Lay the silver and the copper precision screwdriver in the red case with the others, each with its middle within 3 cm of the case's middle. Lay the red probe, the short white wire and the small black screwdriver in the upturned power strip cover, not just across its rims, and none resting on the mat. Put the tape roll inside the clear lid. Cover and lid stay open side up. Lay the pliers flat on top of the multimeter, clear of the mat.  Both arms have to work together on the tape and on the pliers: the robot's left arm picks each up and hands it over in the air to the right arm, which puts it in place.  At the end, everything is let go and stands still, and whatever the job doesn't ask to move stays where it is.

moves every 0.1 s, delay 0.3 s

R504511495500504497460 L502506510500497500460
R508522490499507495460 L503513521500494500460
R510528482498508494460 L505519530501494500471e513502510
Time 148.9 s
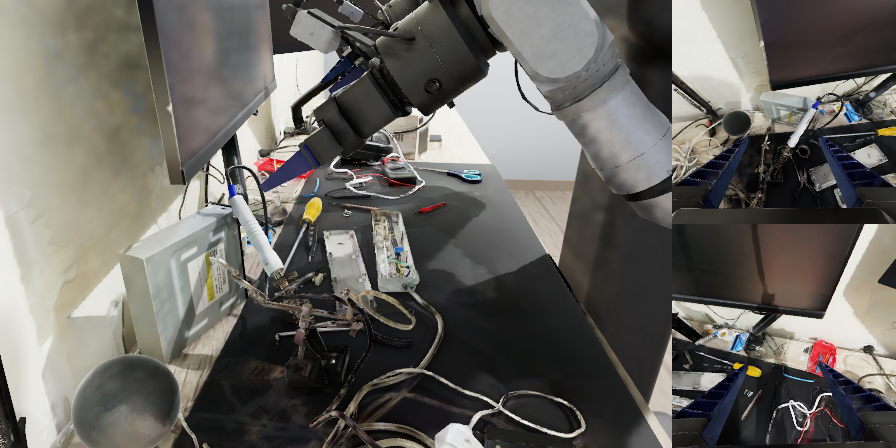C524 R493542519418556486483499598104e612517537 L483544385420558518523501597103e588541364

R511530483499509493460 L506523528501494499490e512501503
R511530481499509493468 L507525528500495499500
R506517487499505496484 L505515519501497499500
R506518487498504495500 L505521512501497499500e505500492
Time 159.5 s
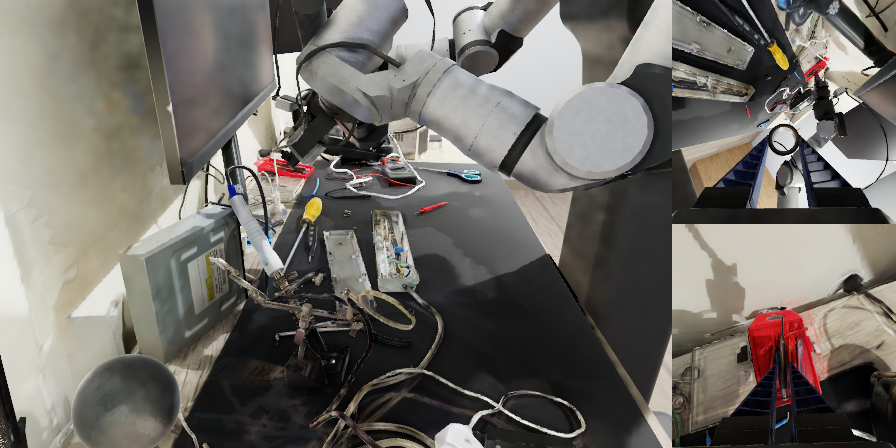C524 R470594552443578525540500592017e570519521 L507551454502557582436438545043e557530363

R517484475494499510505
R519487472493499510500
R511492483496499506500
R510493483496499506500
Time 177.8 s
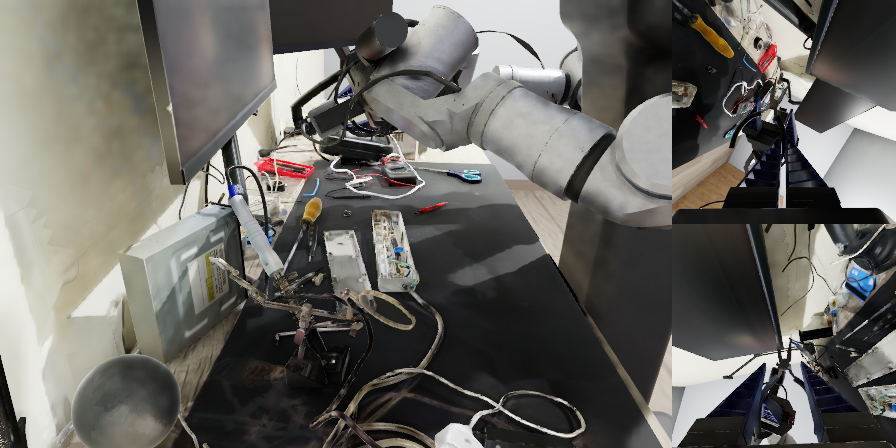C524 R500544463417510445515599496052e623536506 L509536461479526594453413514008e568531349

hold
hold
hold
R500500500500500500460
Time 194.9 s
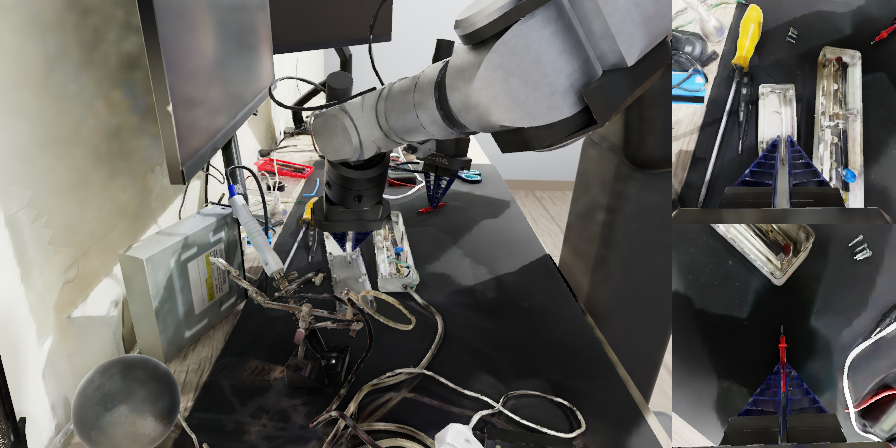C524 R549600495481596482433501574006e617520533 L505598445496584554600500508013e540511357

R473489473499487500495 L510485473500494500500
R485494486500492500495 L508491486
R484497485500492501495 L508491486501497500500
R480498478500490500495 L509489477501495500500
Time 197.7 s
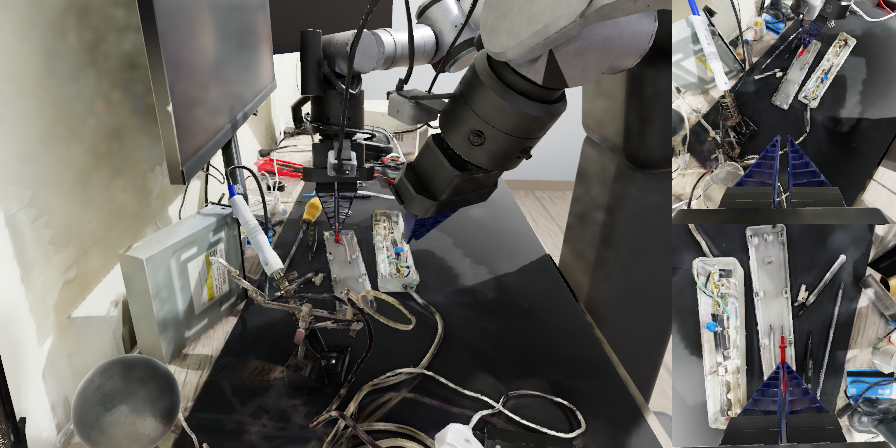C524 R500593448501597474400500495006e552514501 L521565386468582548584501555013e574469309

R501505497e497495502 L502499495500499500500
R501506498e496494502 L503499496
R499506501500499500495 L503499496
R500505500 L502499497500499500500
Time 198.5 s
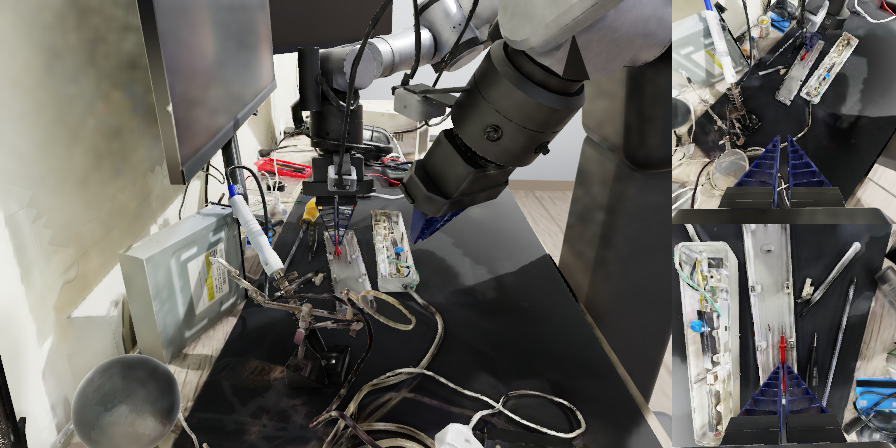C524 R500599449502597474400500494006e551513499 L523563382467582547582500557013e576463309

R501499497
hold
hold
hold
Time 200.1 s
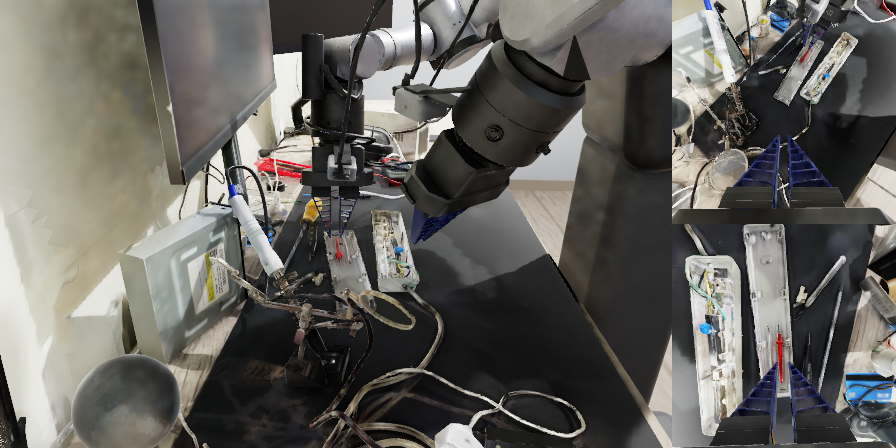C524 R498594448499596473400497495017e551512501 L523563382467582547582500557013e576463309

R491499503501502502500
R491499502501501502500
R492500500500501502500
R492500501
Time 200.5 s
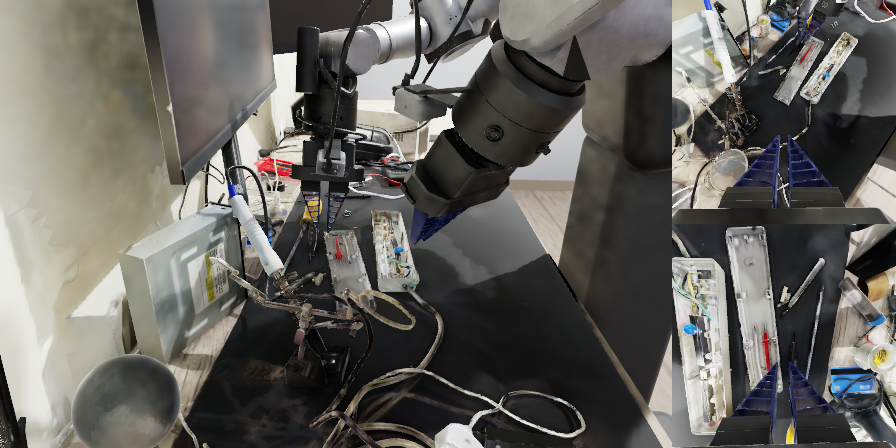C524 R493592448495596474400494497017e549510502 L523563382467582547582500557013e576463309

R492500502500501502500
R492499501e497494502
R495500502e497494502
R497500504
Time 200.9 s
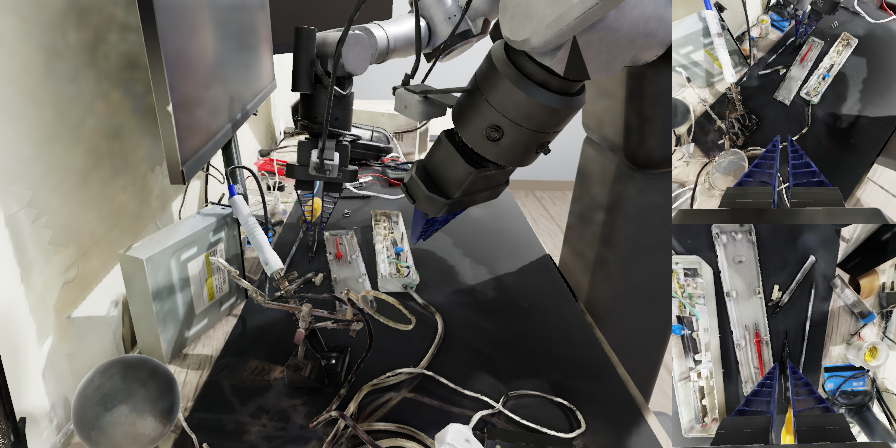C524 R490592449492596475400492498017e548509501 L523563382467582547582500557013e576463309

R499500503
R499500502
R499500502
R499500502
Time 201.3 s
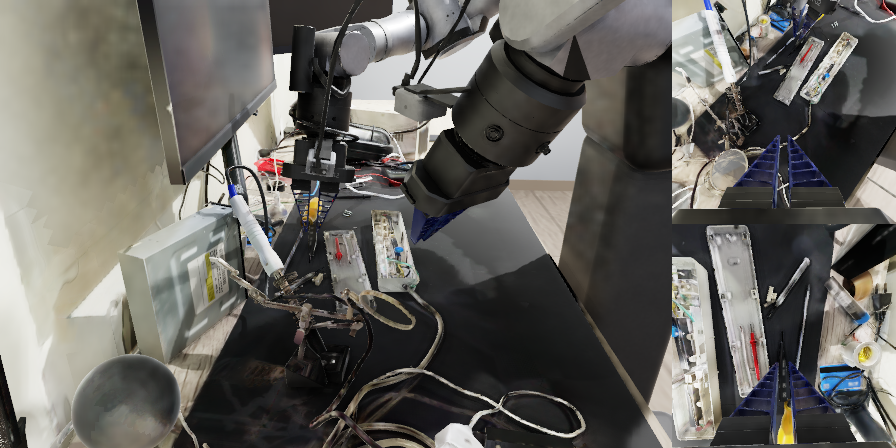C524 R489592448491596474401490499017e547508501 L523563382467582547582500557013e576463309

R499500502
hold
hold
hold
R500506501500501501505
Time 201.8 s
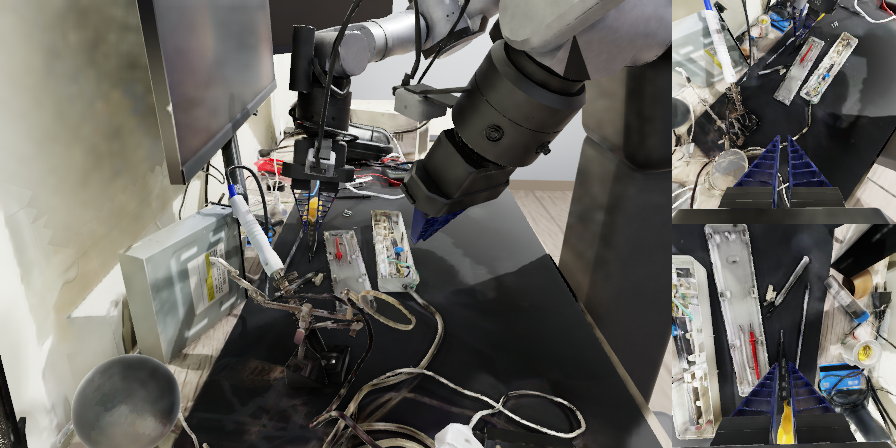C524 R488592449491596474401490499017e548508501 L523563382467582547582500557013e576463309

R500511501500501501505
R502512501
R501510499
R501509499
R501508499
R501508499
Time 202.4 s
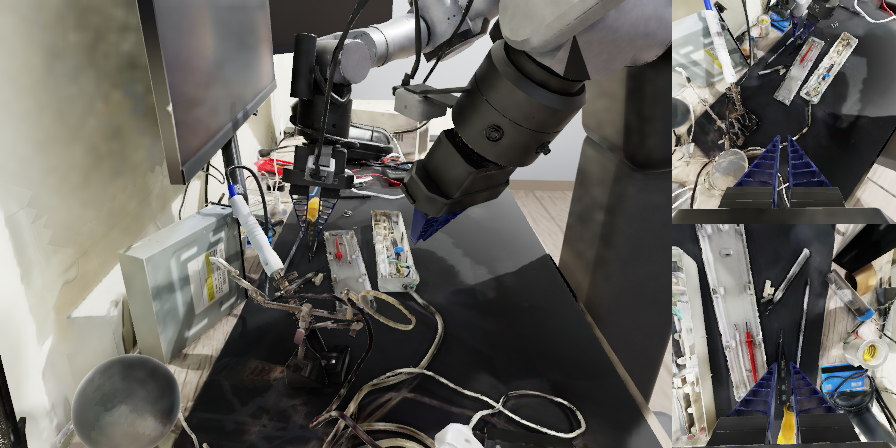C524 R488595449489596474401489500021e548509500 L523563382467582547582500557013e576463309

R501508499
R501508499e498497497
R501506499e497496499
R500502502
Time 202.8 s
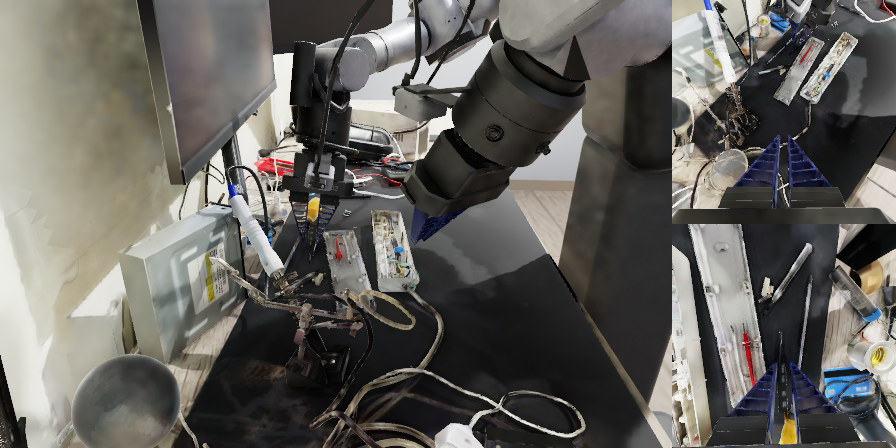C524 R488598449489596474401489500021e548510499 L523563382467582547582500557013e576463309

hold
hold
hold
R500500499500500500479
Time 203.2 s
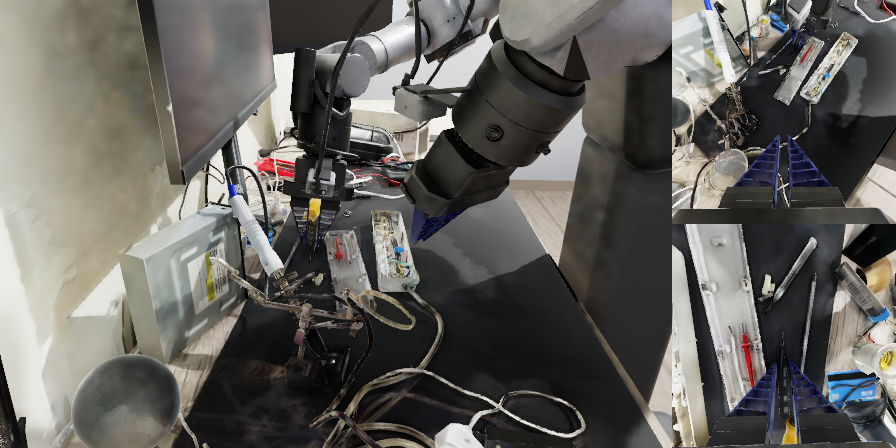C524 R488600449489596474401489500021e548509498 L523563382467582547582500557013e576463309

R500500499500500500479
R500500500500500500491
R500500500500500500491
R500500499500500500491
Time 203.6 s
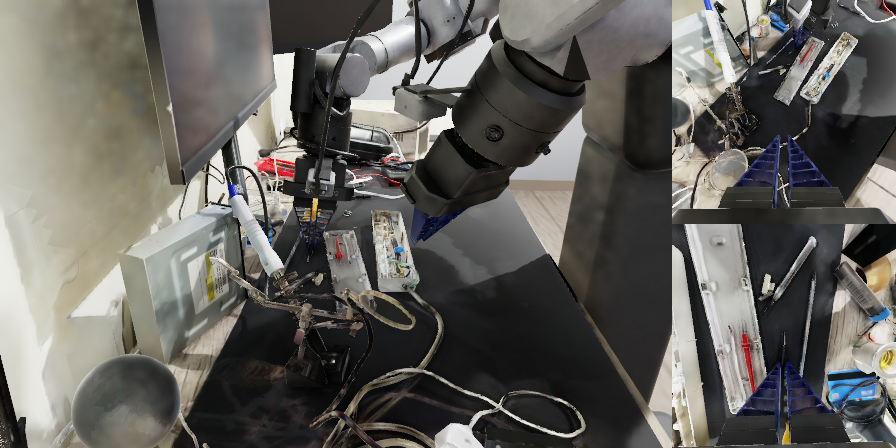C524 R488600449489596475401489500010e548509498 L523563382467582547582500557013e576463309

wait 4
R504497496497500500491
R507494492495500500491
R509485489496500499491
R509476487
R511481478500498499491
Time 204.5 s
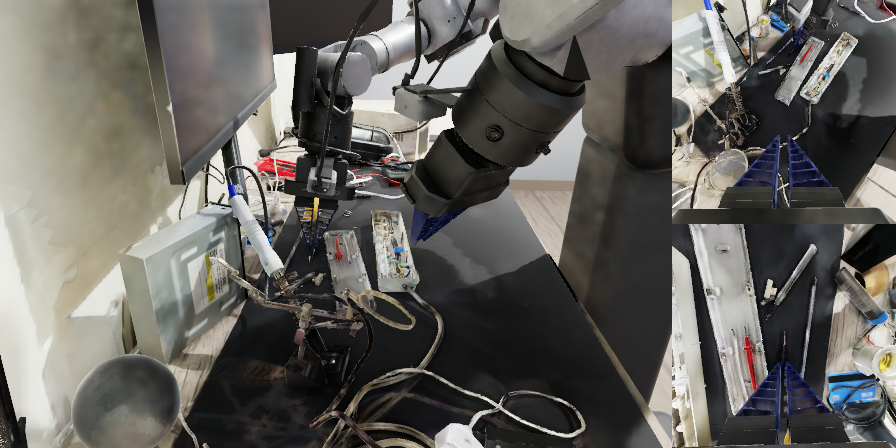C524 R489599447489595472401489500010e548509499 L523563382467582547582500557013e576463309

R513490471501497498491
R516494468502496497491
R515495470502497497491
R514496470502497497491
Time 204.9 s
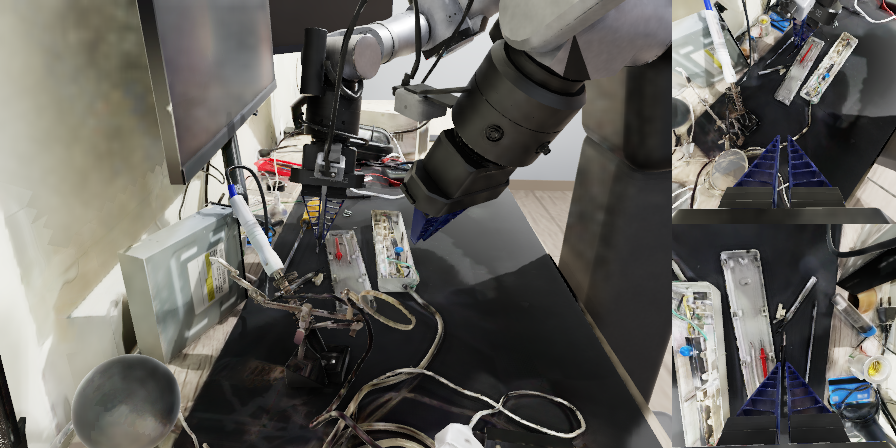C524 R493592440491595470400491500010e547508500 L523563382467582547582500557013e576463309

R514496471502497498491
R512501474502498498491
R511506479502498498491
R509508484502498498491
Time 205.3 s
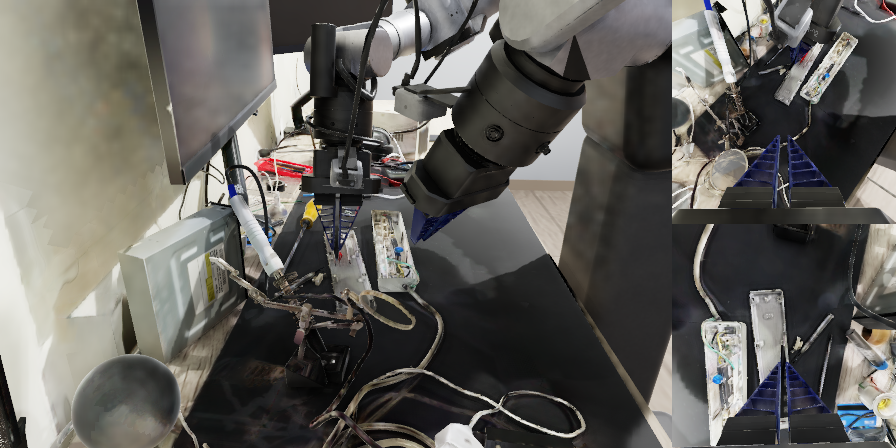C524 R500590426497596472400495495010e545507490 L523563382467582547582500557013e576463309

R506506487
R504504492
R501506497500500499491
R500509499e498496494
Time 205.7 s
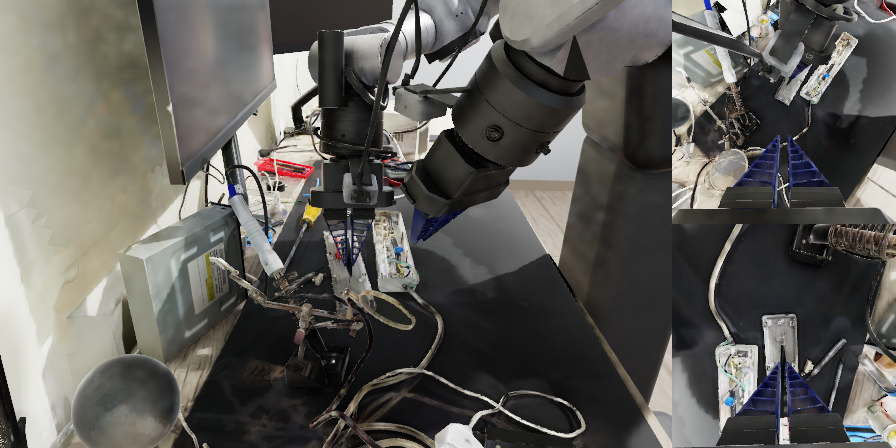C524 R504592417500597474400498492010e545507482 L523563382467582547582500557013e576463309

R500509500e498495495
R498507502
R499507501
R501507499
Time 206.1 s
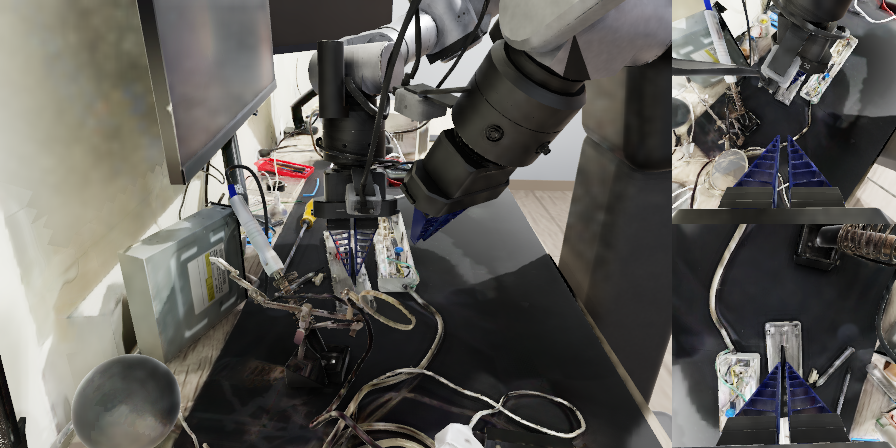C524 R505595415502596474400500492010e545507478 L523563382467582547582500557013e576463309

R501507500501499500491
R501506500
R500502500
hold
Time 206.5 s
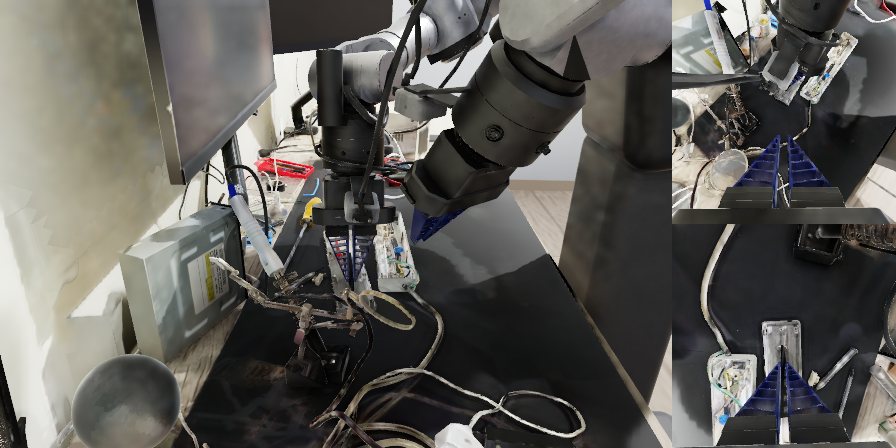C524 R505597415502597474400499491010e545507477 L523563382467582547582500557013e576463309

hold
hold
R499499501500500500514
R500498501500500500513
R498488504499501500510
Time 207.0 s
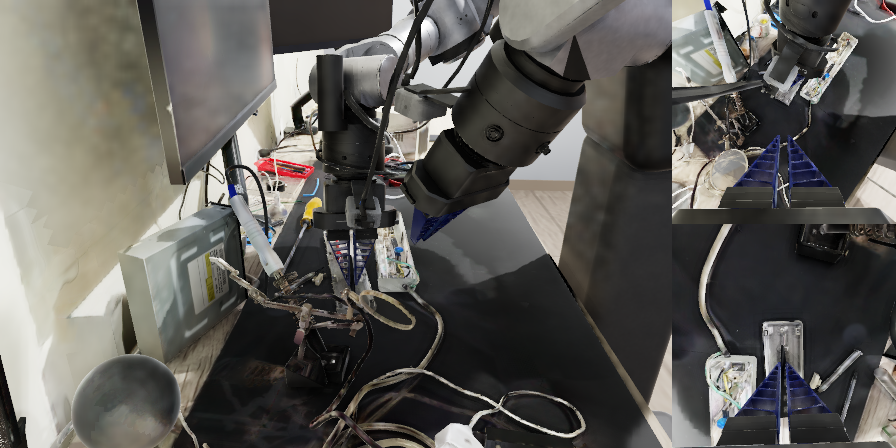C524 R505598415502597475400499491010e545507476 L523563382467582547582500557013e576463309

R497479507499503500500
R490484505497509502500
R486494501495514503500
R485500503494516504500
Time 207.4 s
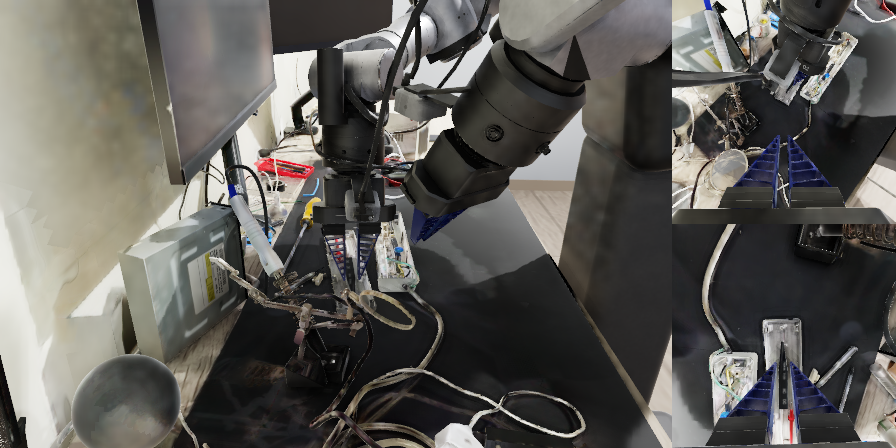C524 R505595416501597474400499492021e545507479 L523563382467582547582500557013e576463309

R484500502494517504500
R485500502494517503500e501500512
R484500502494516504500e501500511
R484500504495516504500
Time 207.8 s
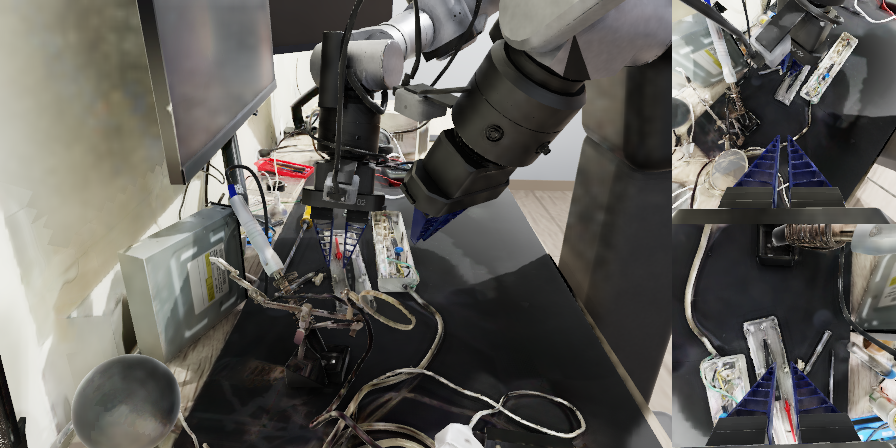C524 R499592418492595469401495511021e545507485 L523563382467582547582500557013e576463309

R487500502495515503500
R492500501497509502500
R493501501498507502500
R491500501497509502500
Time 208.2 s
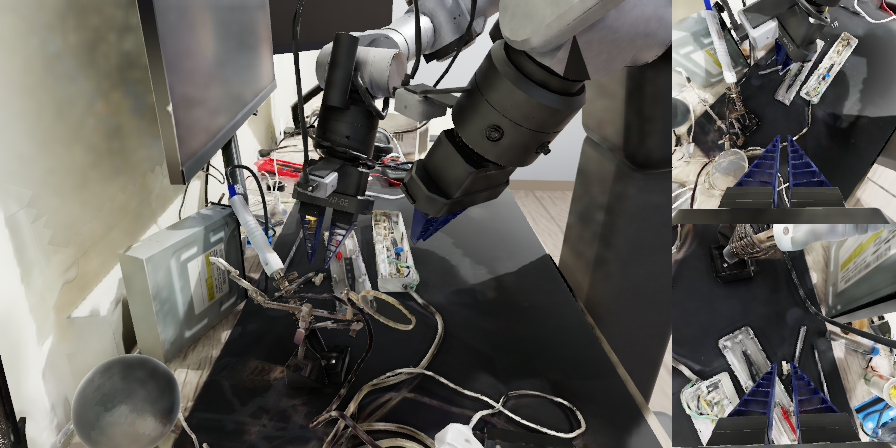C524 R492592419478591466407491536021e546508489 L523563382467582547582500557013e576463309

R493500501497508501500
R494500501497506501500
R496501501498504501500
R496501501499505501500
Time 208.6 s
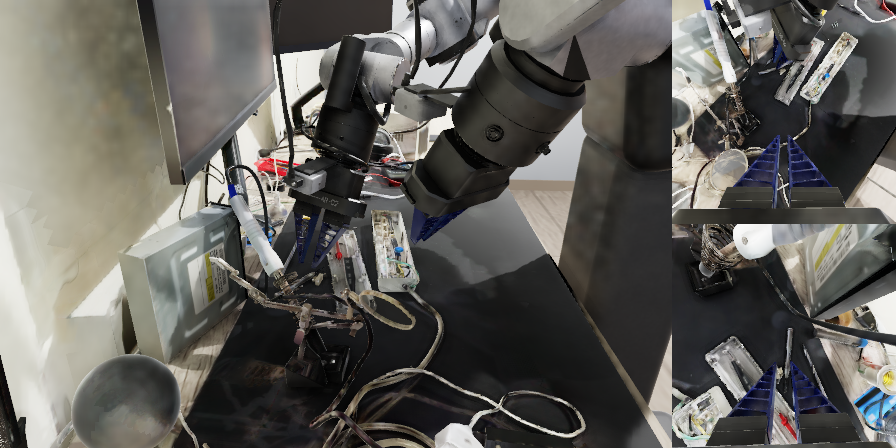C524 R487592419469589466414490551021e547509490 L523563382467582547582500557013e576463309

R494500501498506501500
R496500499497506501500
R498501500499504501500
hold
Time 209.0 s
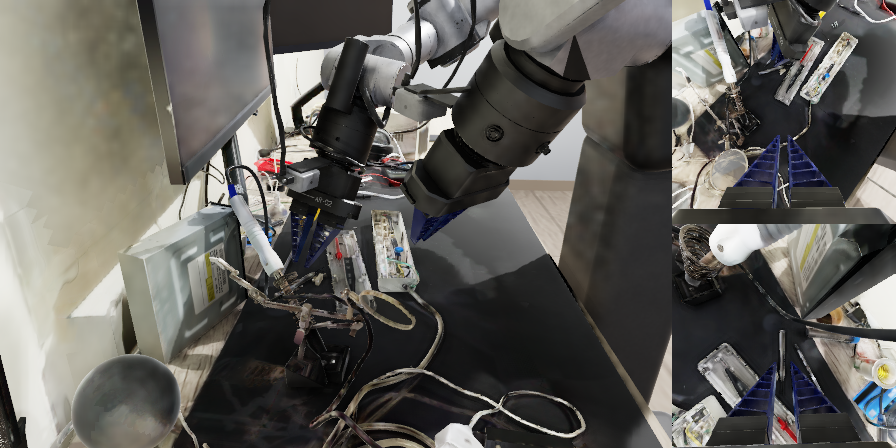C524 R485592420465587466419490558021e547510491 L523563382467582547582500557013e576463309

hold
hold
hold
R502506498500498499500
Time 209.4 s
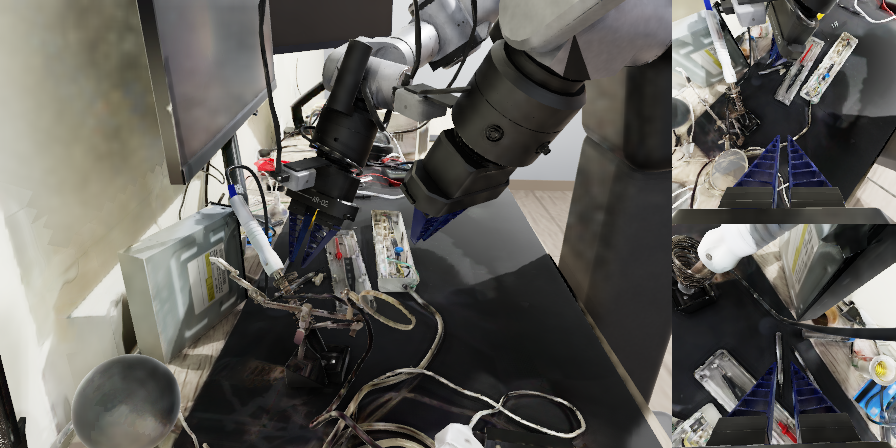C524 R484592420462586466422489561021e548511491 L523563382467582547582500557013e576463309

R503511497500497499500
R501511498
R500510499
R499508499
R500508500
R500508500
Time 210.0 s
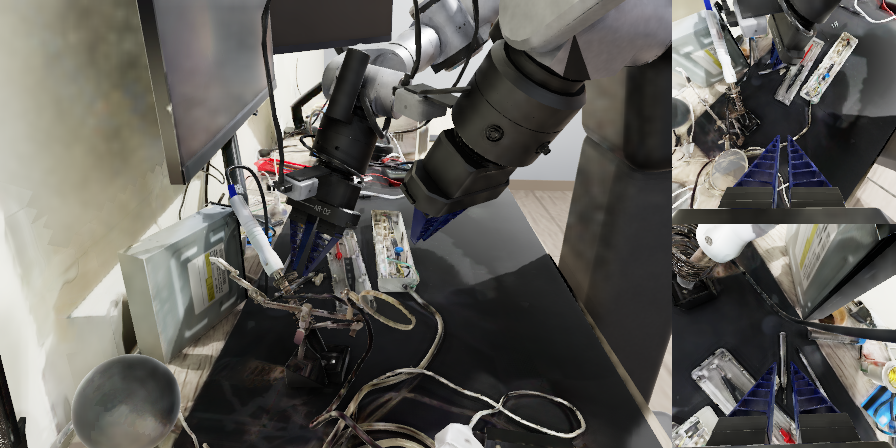C524 R484595419463586465420490559021e548512489 L523563382467582547582500557013e576463309

R499508500
R499507500
R499505500
R500503500e497496501
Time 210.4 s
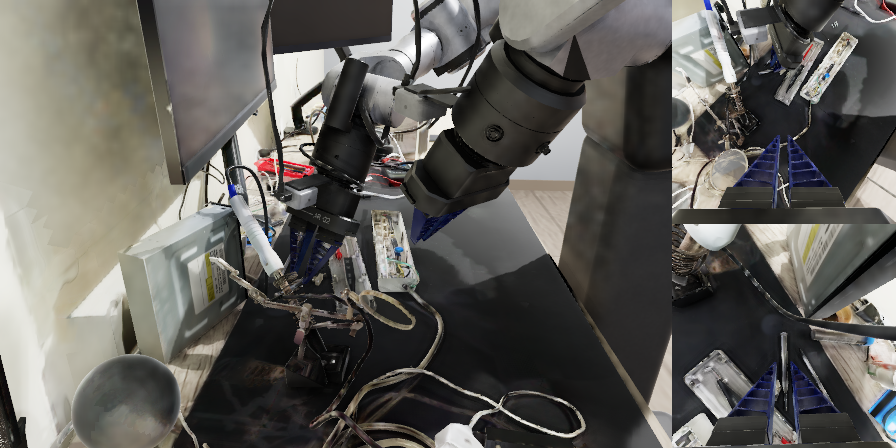C524 R484598418464586465420490559021e549513487 L523563382467582547582500557013e576463309

R500501500e497495502
R498500503
R498500503
R498500502
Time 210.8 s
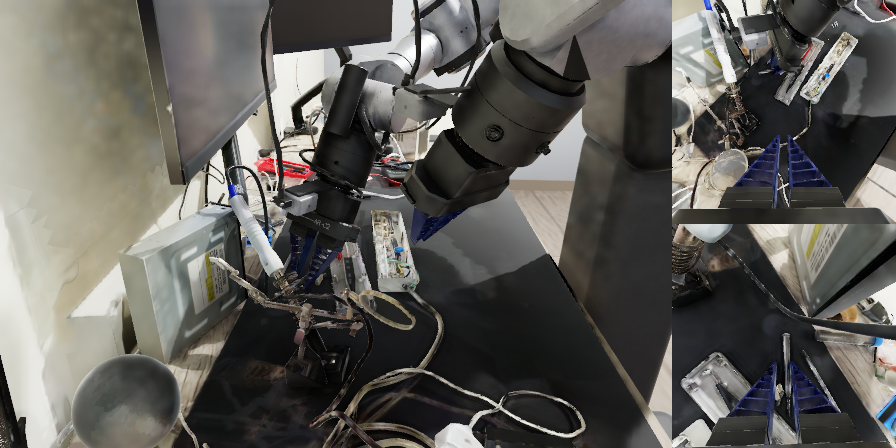C524 R484600417464586465420491559021e549513486 L523563382467582547582500557013e576463309

R499500502
hold
hold
hold
R500500500500499500478
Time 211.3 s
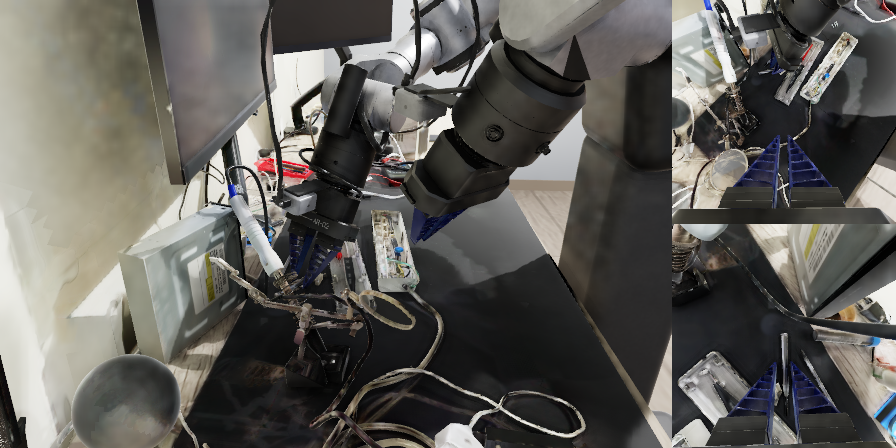C524 R484600418464586465420490559022e548512486 L523563382467582547582500557013e576463309

R500500500500499500478
R499500500500500500491
R499500500500500500494
R500499499499500500494
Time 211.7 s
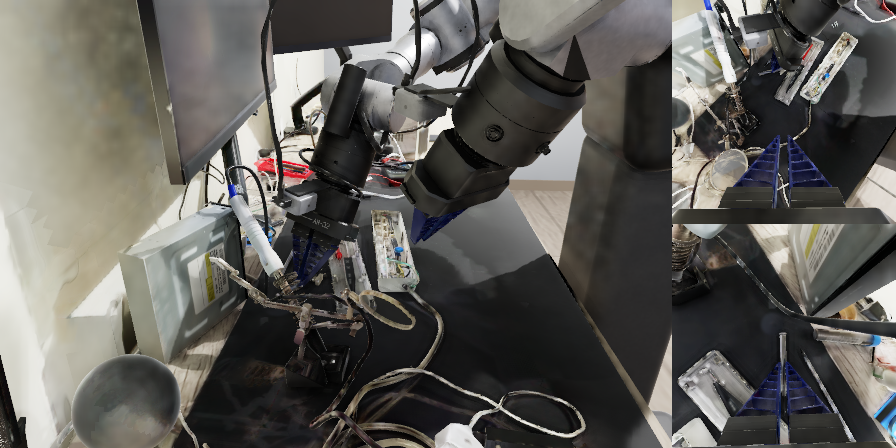C524 R484600418464587465420490559008e548512486 L523563382467582547582500557013e576463309

R501499499499500500494
hold
hold
hold
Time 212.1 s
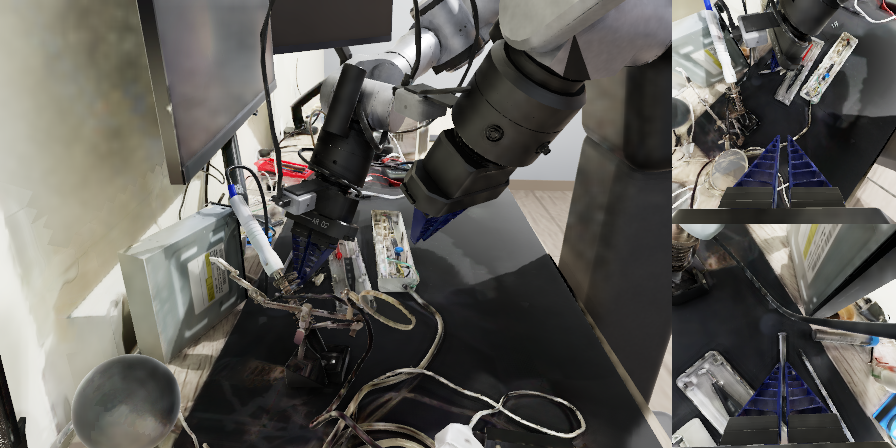C524 R484600418464586465420490559007e548512486 L523563382467582547582500557013e576463309

hold
R503489504
R506477508
R506479518500504501494
R506486527499508502494
R508492531499509501494
